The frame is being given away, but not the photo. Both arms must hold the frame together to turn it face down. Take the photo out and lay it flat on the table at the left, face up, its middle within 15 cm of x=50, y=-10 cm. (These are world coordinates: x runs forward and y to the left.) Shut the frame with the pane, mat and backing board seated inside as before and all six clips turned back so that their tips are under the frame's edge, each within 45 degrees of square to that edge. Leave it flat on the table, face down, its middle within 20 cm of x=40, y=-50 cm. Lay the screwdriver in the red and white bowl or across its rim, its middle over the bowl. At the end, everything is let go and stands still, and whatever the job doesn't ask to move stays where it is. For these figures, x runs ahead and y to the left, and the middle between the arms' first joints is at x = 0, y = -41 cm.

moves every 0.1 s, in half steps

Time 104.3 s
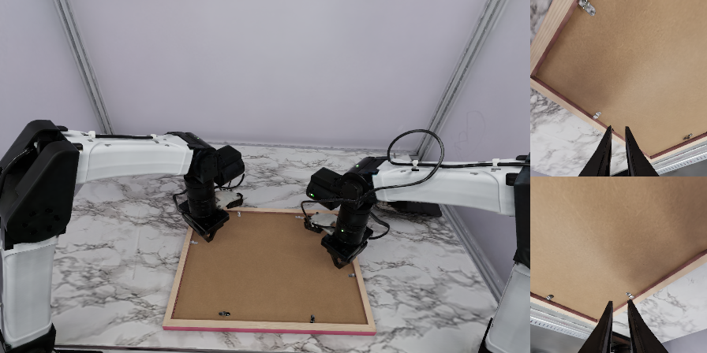C541 R549649345505600497575499566020 L471648363500600501575501434018

R468474444512566512500 L521482570503440492500
R462478445512566514500 L525484565503440492500
R450480444511566517500 L535486563503440492500
R442482446511566517500 L542486562502440490500
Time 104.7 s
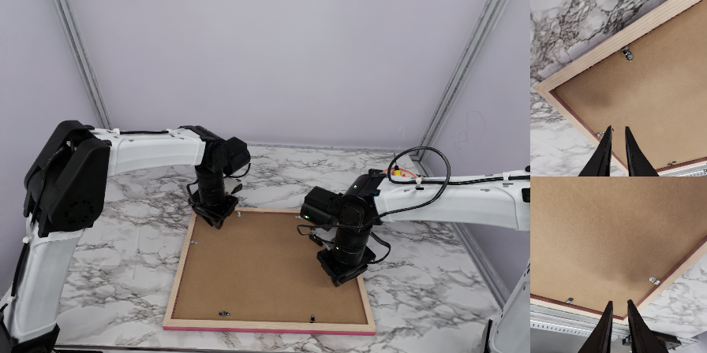C541 R545651335505600497590497544020 L476651374502600503590500456018

R432484448510568520500 L550488560504438489500
R429486450510566520500 L551486555503440492500
R444482467508554521500 L537480535503454492500
R449482474507548519500 L533478531502460495500
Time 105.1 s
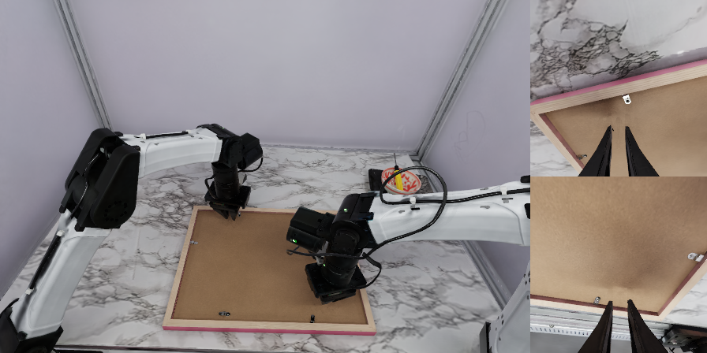C541 R538653326501600498598499521020 L483654383504600505598497479018

R454484478506544517500 L526476521502464495500
R455484475506540517500 L531474527504466494500
R456484475505534515500 L528476522502470495500
R467484487506526513500 L518474509500478496500
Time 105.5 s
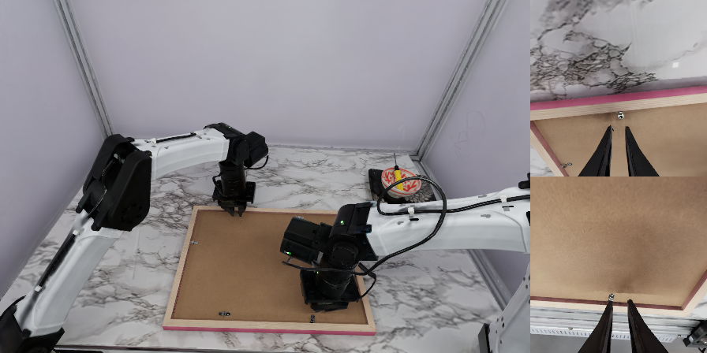C541 R534653322498600499600502507020 L487655387505600506600496492018

R476486492504518509500 L508474507501486497500
R482488495504512507500 L499476503501490497500
R486492494504508505500 L499476507501494497500
R486492494504506505500 L500476509503494496500
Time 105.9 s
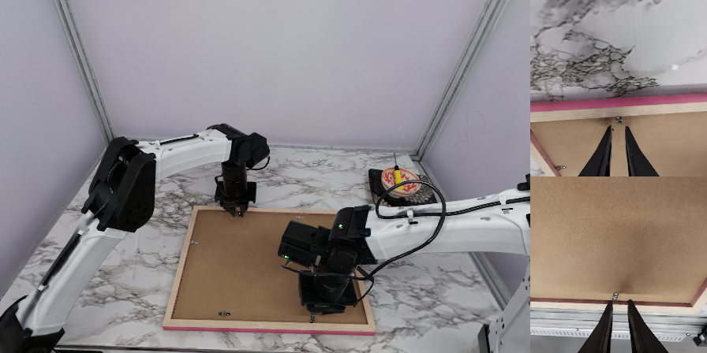C541 R532654321497600500600503500020 L488657388504600505600496497018

R487496491504504503500 L502476513503496496500
R488498493503504501500 L501478515503496496500
R489498492 L500478518503496496500
R488494495 L498476514503496496500
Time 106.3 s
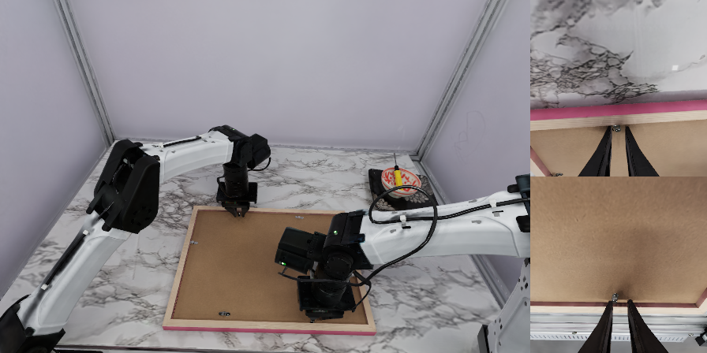C541 R532656320499600499600501500020 L489658389504600505600496497018

R487488497504502505500 L495472509
R487484500504502505500 L495472507
R487484502504502505500 L496472506
R487484502505502506500 L496472506
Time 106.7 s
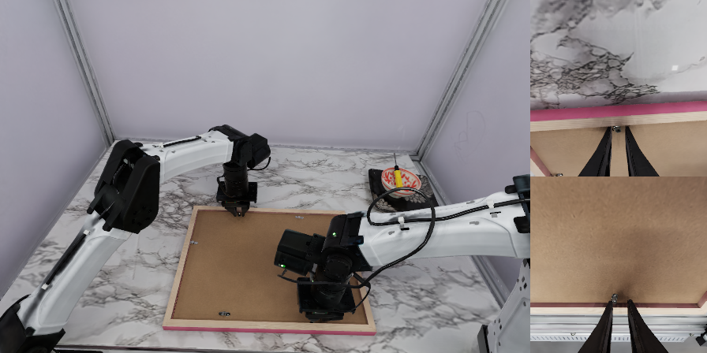C541 R532656319500600498600500500020 L488658390504600505600496497018

R487482502505502506500 L496472506
R487482502505502506500 L496472506
R489484505505502506500 L499476503
R490484507505502506500 L501480502
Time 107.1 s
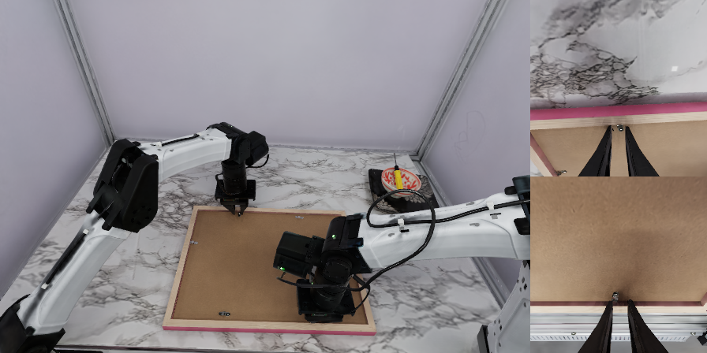C541 R532656318500600499600500499020 L487657391504600505600496498018

R491484509504502507500 L504482498
R490484507503500505500 L504482500
R494490505 L505484502
R495494504 L505484502
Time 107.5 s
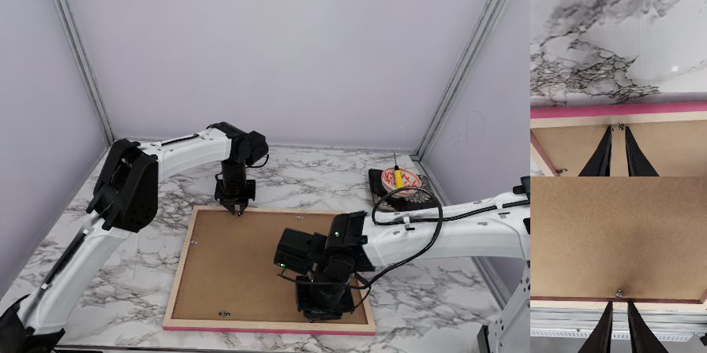C541 R531654319497600500600503499020 L487657390504600505600496499018

L505486502
L503486501
L503488501
L503492501
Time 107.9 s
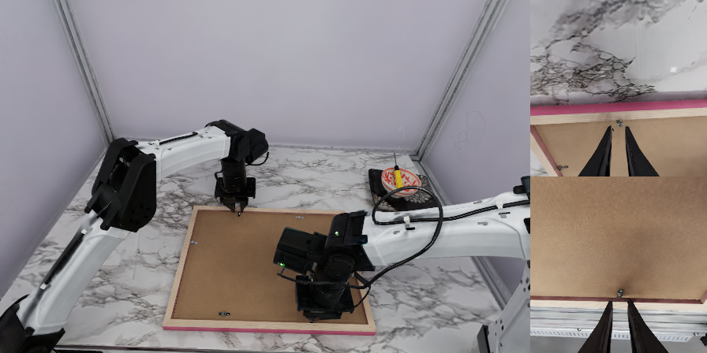C541 R531654319497600500600503499020 L488655391505600506600495499018

hold
L500506500
L499508498
L499508498
L501506497
L499506498
L499506498
L499506498
L499506498
L501506497
R501508502499502498500 L504512494
R503512505 L506516490497502504500
R504516507497502495500 L509520487
R504516507497502495500 L506520490
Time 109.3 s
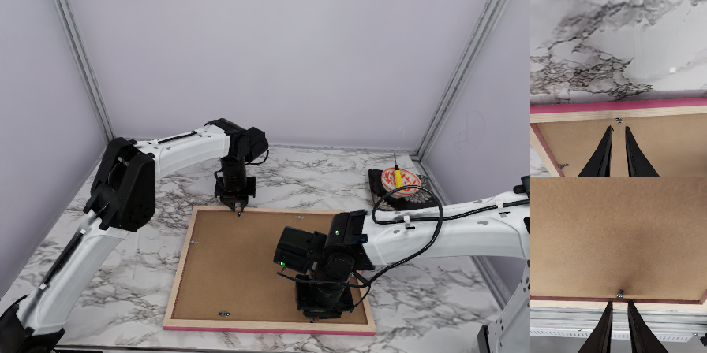C541 R530654320497600500600503499020 L488654391505600506600495499018

R504520503496502493500 L507522492
R504522500496500493500 L504526494
R505524497496500493500 L502528495495500504500
R505524497496500493500 L500532496495500504500
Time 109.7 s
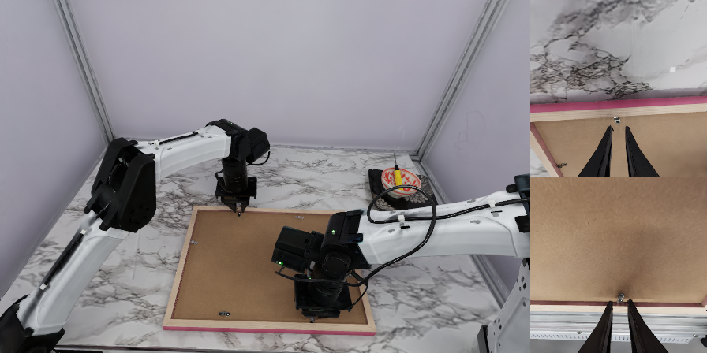C541 R530655320498600500600502499020 L488654390505600506600495498018

R504524498496500493500 L500534496494500505500
R505526497496500491500 L500538496494500505500
R504522498496500493500 L500536496494500505500
R504518498497500495500 L503532496
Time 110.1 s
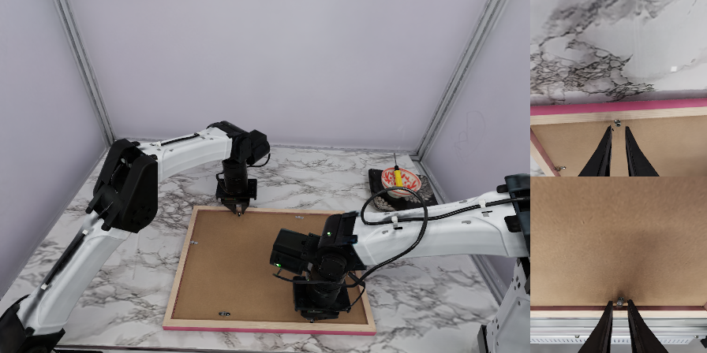C541 R531657320500600499600500499020 L488656390504600505600496498018

R504514498 L504524498
R504514498 L504522498
R504514498 L504522498
R504514498 L503524496
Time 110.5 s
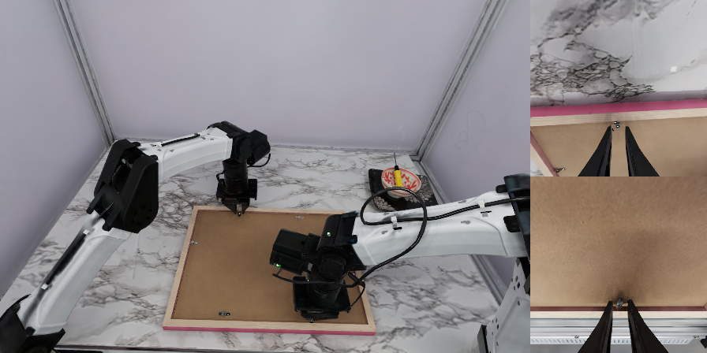C541 R531657320500600499600500499020 L489657390504600505600496498018

R504512498 L500522496
R504510498 L500516496
R502506499 L501504497
R502504499 L501504497
